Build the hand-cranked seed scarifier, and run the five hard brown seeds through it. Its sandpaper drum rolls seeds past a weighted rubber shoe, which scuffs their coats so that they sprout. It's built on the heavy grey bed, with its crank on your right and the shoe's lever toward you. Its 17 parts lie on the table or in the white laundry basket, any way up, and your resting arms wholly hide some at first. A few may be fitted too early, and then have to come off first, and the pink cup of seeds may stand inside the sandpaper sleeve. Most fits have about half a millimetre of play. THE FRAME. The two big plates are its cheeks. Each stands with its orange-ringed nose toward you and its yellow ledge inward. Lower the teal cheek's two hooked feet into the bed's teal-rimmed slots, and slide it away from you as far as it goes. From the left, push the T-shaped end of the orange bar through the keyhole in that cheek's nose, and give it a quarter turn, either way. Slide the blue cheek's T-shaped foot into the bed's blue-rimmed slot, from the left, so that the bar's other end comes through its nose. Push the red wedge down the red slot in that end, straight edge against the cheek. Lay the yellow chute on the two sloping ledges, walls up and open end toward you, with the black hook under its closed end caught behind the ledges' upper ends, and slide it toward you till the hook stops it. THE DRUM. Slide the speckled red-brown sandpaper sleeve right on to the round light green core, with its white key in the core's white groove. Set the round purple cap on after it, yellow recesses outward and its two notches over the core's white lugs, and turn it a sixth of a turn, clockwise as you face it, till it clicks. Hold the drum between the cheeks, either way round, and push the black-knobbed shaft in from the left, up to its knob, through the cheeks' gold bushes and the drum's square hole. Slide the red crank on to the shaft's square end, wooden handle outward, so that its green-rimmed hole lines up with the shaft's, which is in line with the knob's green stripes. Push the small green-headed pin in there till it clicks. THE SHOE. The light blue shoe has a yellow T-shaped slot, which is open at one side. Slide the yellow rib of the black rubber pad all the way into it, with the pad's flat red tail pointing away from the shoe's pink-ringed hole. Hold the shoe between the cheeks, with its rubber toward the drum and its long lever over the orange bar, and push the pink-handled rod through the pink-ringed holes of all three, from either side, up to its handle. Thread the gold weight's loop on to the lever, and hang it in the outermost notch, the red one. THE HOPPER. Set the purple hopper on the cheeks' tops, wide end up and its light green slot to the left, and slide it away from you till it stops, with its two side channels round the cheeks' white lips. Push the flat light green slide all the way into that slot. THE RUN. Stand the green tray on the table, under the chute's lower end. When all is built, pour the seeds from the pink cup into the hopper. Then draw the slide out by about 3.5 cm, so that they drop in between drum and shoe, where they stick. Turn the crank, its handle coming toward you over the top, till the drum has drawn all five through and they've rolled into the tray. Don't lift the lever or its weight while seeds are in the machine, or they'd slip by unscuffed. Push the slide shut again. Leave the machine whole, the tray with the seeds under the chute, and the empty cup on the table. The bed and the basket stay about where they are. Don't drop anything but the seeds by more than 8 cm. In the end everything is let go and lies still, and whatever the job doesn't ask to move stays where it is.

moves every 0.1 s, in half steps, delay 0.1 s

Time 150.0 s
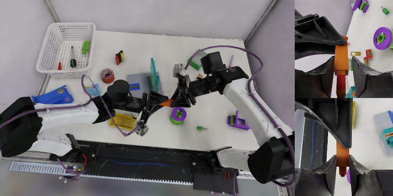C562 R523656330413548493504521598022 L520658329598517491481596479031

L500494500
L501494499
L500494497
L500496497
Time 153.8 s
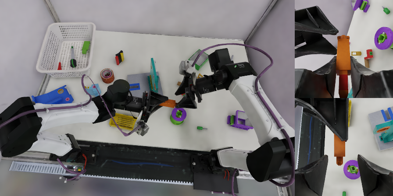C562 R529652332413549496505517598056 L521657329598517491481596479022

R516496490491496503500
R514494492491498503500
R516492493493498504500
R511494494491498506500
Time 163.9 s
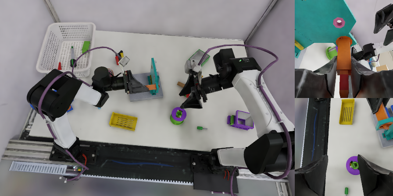C562 R532651331412548493504520598056 L503668352599499516507413451022

L497500497439502492490
L497500497442502492490
L497500497445502492490
L497500497451502492490
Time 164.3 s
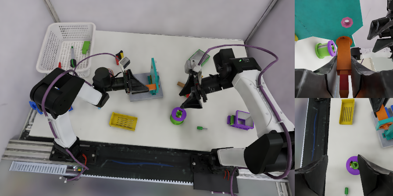C562 R532651331412548493504520598056 L503667353599500517503403477022

L497500497458502494490
L496500499466502494490
L496500499473502496490
L496500499483502497490
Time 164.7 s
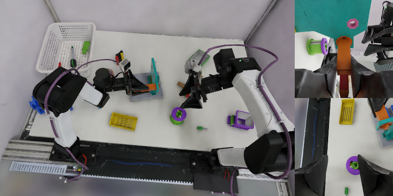C562 R532651331412548493504520598056 L503667353599500517500400495022

L497500497490502498490
L496500499
L497502497
L497502497
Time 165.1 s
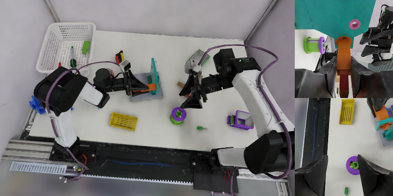C562 R532651331412548493504520598056 L503667353599500517500400500022

L497502497
L497502497
L497502497
L497500497
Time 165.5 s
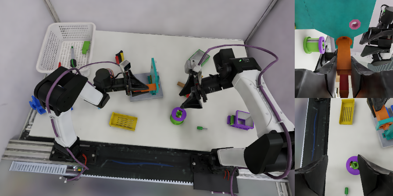C562 R532651331412548493504520598056 L503667353599499516499400500022

hold
hold
hold
L499500499501500501536
L499500499501500501536
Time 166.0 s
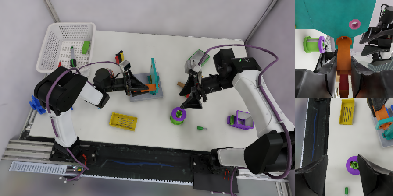C562 R532651331412548493504520598056 L503667353599499516499400500023

L499500499500500500533
hold
hold
hold
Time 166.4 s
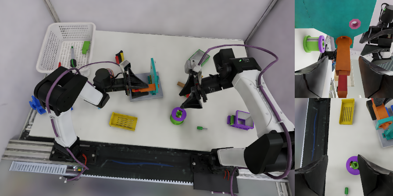C562 R532651331412548493504520598056 L503667353599499515499400500057

hold
L487502498
L475502497
L460502494
L458498488
L461492486
L469488483506504497500
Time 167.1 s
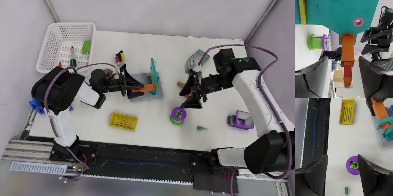C562 R532651331412548493504520598056 L496669353598501518500400503057

L479488484506506497500
L482490484506504497500
L483490486504504499500
L480492486
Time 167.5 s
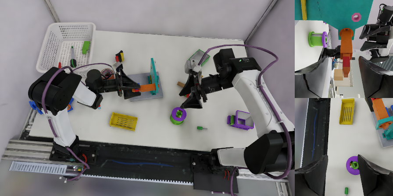C562 R532651331412548493504520598056 L493669352599500517500400502057

L480490489
L480492489
L487494490
L493494490
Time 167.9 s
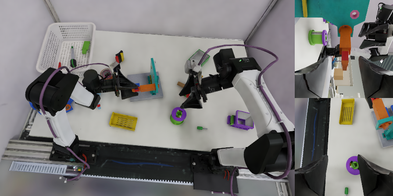C562 R532651331412548493504520598056 L490668352599500517500400502057

L499494490
L499494490
L499494490
L499494490
L499494493
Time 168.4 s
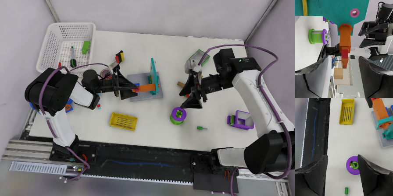C562 R532651331412548493504520598056 L490668351599500516500400502057

L500498497
L500500497
hold
hold
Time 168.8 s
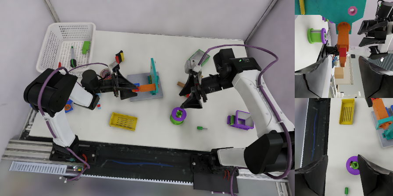C562 R532651331412548493504520598056 L490667351599499516499400501057

hold
hold
L500496514506496500500
L497492528510492502500
L493486541517488503500
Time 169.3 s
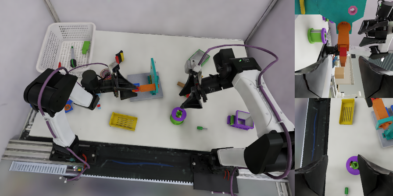C562 R532651331412548493504520598056 L490667351599499516499400499057

L490482555520484503500
L490476564523482506500
L490476566523482506500
L488476571523480509500
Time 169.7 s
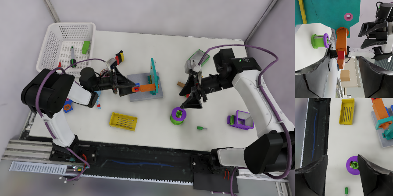C562 R532651331412548493504520598056 L488665356598499520501401488057

L484476575523478509500
L477470587528474512500
L469464594532470513500
L475470580525474512500
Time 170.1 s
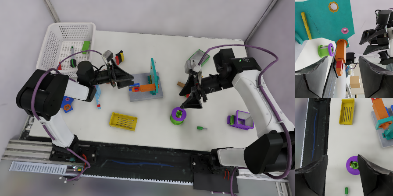C562 R532651331412548493504520598056 L485661365596499529507403475057

L471466579528472514500
L467466580528472517500
L468468573524474516500
L457456579528472517500
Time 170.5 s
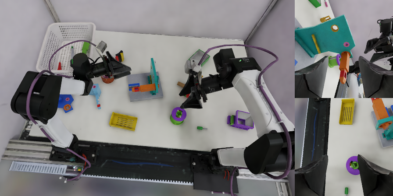C562 R532651331412548493504520598056 L481657374592500540517409462057

L451454579530470521500
L440446584534466526500
L433438586537464529500
L429438579536464531500
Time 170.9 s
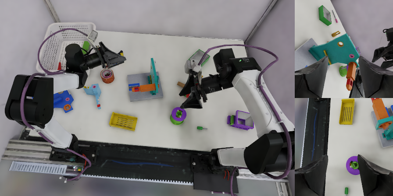C562 R532651331412548493504520598056 L474649383586501551531419450057

L426442573534464534500
L420446564531464537500
L416446560529464538500
L412444550528466540500
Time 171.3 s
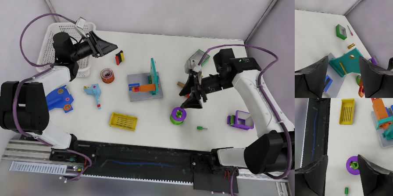C562 R532651331412548493504520598056 L463641392577503564551436443057

L409442544526466541500
L408446535524466544500
L406450527519466545500
L432468519511474534500
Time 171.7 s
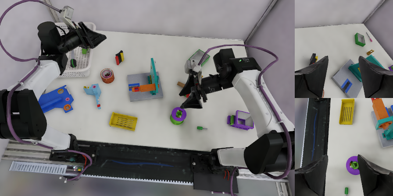C562 R532651331412548493504520598056 L451633397565506576570456444057

L429470514510474535500
L425472509510474538500
L435474508505478531500
L428466501507476535500
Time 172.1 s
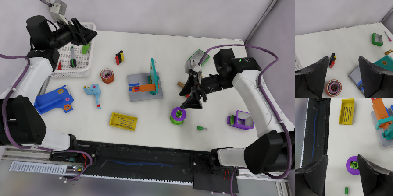C562 R532651331412548493504520598056 L441629398555512583582472450057

L422470495505476540500
L408474489504472547500
L400476484502472551500
L401490476495474555500
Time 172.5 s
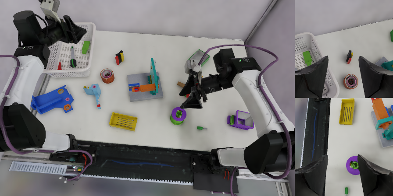C562 R532651331412548493504520598056 L430626397543518588590491458057

L404504474490476555500
L406528469481478555500
L408546467474480554500
L434538473478484538500
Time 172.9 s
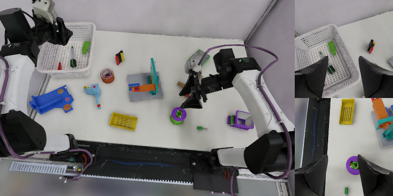C562 R532651331412548493504520598056 L417629393528532591593513466057

L438540471476488538500
L438544468473490538500
L446532474477490531500
L444542471474492531500
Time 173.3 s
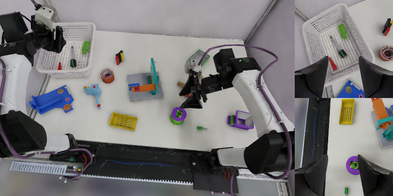C562 R532651331412548493504520598056 L410636389518546587591526468057

L444554468469494531500
L451548473471494525500
L452560471466496525500
L455568468463498525500
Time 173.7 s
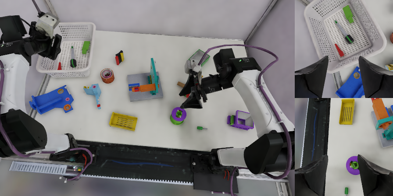C562 R532651331412548493504520598056 L404643384511558581587533465057

L459562470466500522500
L458566463460500522500
L458572454457502522500
L465564459462502518500
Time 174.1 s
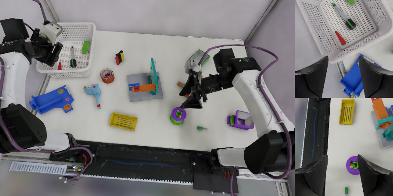C562 R532651331412548493504520598056 L399652380505570571583537457057

L465568453459504518500
L467574446455506519500
L472566452459506515500
L474576442453508515500
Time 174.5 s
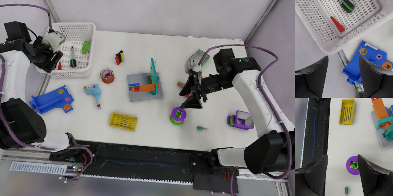C562 R532651331412548493504520598056 L395659375501579561578537450057

L474582433449510514500
L481572440455508511500
L479576431450510509500
L481576423446514511500
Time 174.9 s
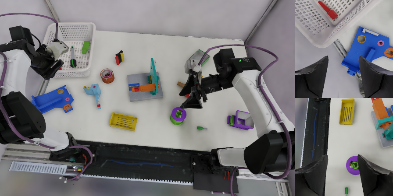C562 R532651331412548493504520598056 L392667368498589546572533439057

L478578412441518511500
L481580404435520511500
L482574402435522508500
L485564405439522507500
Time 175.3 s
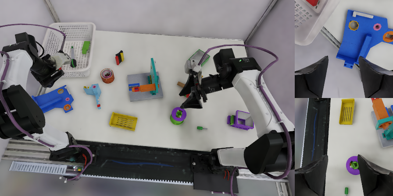C562 R532651331412548493504520598056 L389676359496597525564522426057

L489546421450516504500
L494544433459512501500
L496542445466508500500
L496546448469506500500
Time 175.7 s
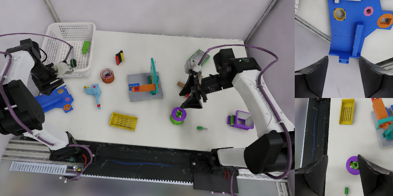C562 R532651331412548493504520598056 L387681353495599512557513419057

L496544453470504498500
L496534462475502500500
L496530470480500500500
L497530472483500500500
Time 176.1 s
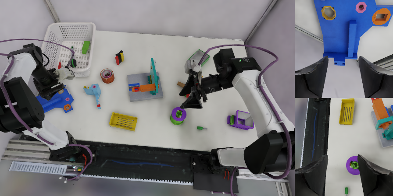C562 R532651331412548493504520598056 L387685350495600505555507417057

L497530475484498498500
L497532477486498500500
L497530480486498500500
L499526479486498500500
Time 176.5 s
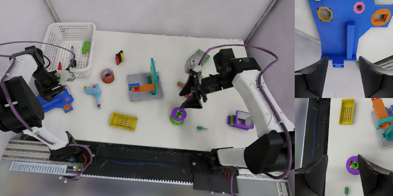C562 R532651331412548493504520598056 L387688349495600505554507416057

L499520479486498500500
L500516477487498498500
L500514477487498498500
L500514477486498497500
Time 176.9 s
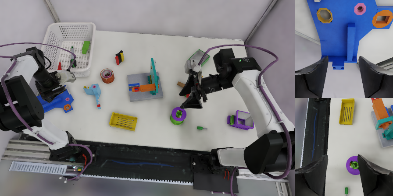C562 R532651331412548493504520598056 L387689349495600504554507416057

L500512477486498497500
L502512479487498498500
L502506482490498498500
L503500486493498499500
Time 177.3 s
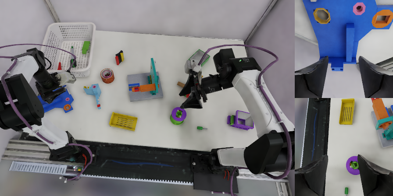C562 R532651331412548493504520598056 L386690348495600501554504416057

L503500489
L501500493
hold
hold
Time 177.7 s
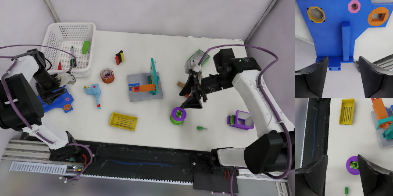C562 R532651331412548493504520598056 L386690346496600499555501416057

hold
hold
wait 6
L501512501501498501483
L501524499501498501483
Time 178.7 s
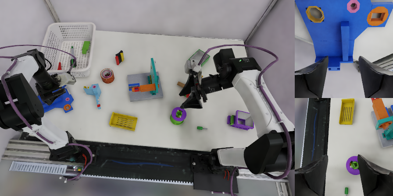C562 R532651331412548493504520598056 L387690346496600498555501416052

L503534497501498501487
L501542496
L500542500
L497538506
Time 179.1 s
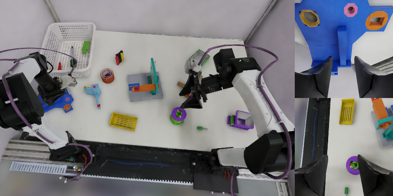C562 R532651331412548493504520598056 L387695345496600497556500417040

L496532507
L496528507
L496520504
L497512503
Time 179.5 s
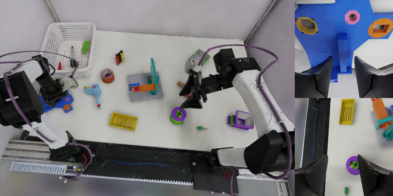C562 R532651331412548493504520598056 L387699346496600498556501417040

L499508501
L499506501
L500506500
L500506500
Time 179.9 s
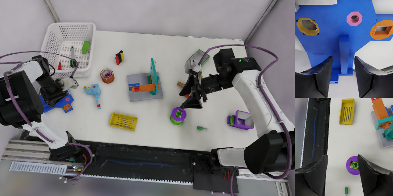C562 R532651331412548493504520598056 L387699346496600499556501417040

L499506499
L500504500
L500502500500500500460
L500500500500500500460
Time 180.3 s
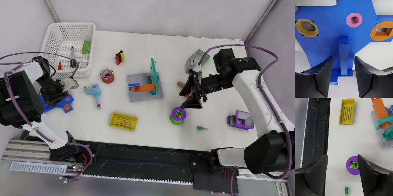C562 R532651331412548493504520598056 L387700346495600499556502417026

L500500500500500500474
L500500500500500500487
L500500500500500500486
L500500500500500500486
L500486500
L500472500
L501452499
L501432499
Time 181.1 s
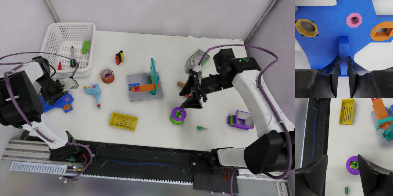C562 R532651331412548493504520598056 L387700345496600498556500417014

L499422504
L496420510507500501490
L499438507507500501490
L500454503
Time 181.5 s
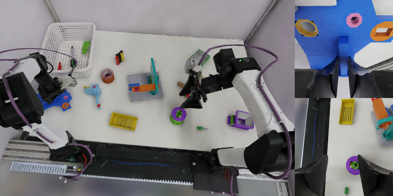C562 R532651331412548493504520598056 L387693345496600497556500417014

L500466503
L499468507
L496468510507500501490
L497468511507500501490
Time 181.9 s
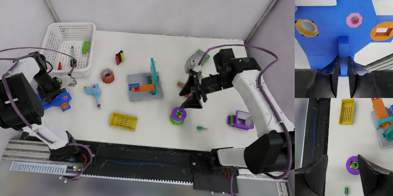C562 R532651331412548493504520598056 L387692344497600496556498417014

L497472511507500501490
L497480508
L500492503
hold
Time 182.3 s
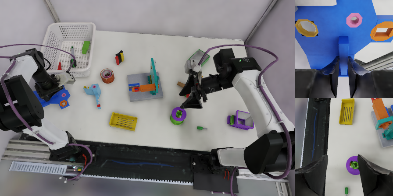C562 R532651331412548493504520598056 L386688346495600499556502417014

hold
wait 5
L503490500507502499490
L507476499514502494490
L509464497521502493490
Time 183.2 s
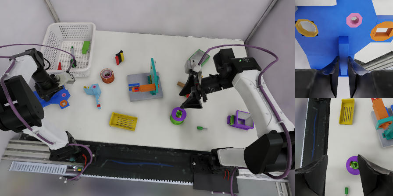C562 R532651331412548493504520598056 L387688346497600500556502417014

L511458494524504493490
L516462490524506493490
L520470486521508490490
L526478486518508490490
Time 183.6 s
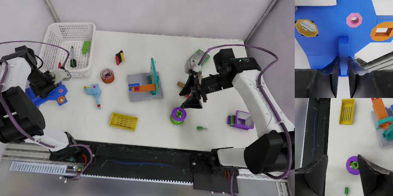C562 R532651331412548493504520598056 L387679346498599516557514419014

L530484488517510489490
L540492503518512487490
L545498517520514486490
L556498540526516483490
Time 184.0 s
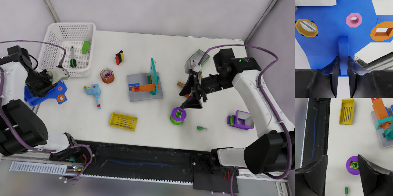C562 R532651331412548493504520598056 L390675345502597525555520419014

L566494561533518482490
L557494559531516483490
L557490567536512482490
L557488573538508479490
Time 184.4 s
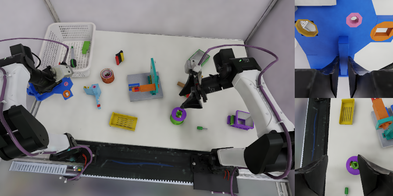C562 R532651331412548493504520598056 L397672352511593536551526418014

L557490573536506479490
L567482580538508476490
L571476581540510475490
L562476571537508478490
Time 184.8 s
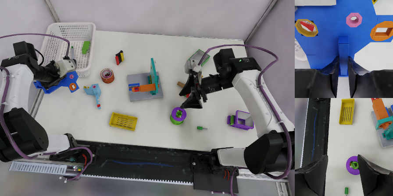C562 R532651331412548493504520598056 L404670361519585548551533421014

L566472567537510475490
L566468564537510475490
L570464563537512475490
L572462559536514473490
